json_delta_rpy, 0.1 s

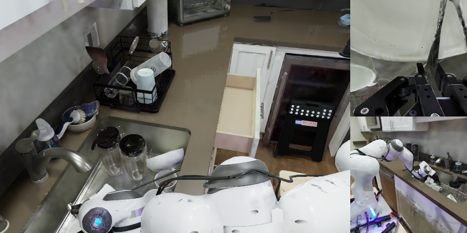R 783 -41 -126, 46 -51 -73, 86 48 20, 19. Camera 355 447 764, 18 -75 -64, -97 -24 0

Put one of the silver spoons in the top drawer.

{"arm": {"position": {"x": -4.3, "y": 0.6, "z": 10.2}, "grip": 0.00}}
